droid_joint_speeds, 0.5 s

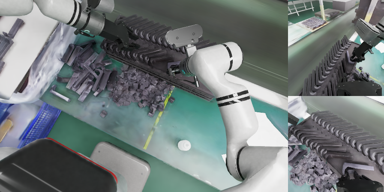R joints 69 92 -114 -61 -113 -78 178, 473 -76 129, 25 24 -94, 69 -73 0, 20. L joints -53 -65 114 91 89 59 -172, 449 78 247, 38 -55 -74, -82 -57 0, 27. Camera 176 -93 763, 24 12 -96, 45 -89 0

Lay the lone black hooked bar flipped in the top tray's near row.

[0.01, 0.00, 0.00, 0.03, 0.01, 0.00, -0.02, 0.62, 0.00, 0.00, 0.00, 0.00, 0.00, 0.00, 0.00, 0.57]
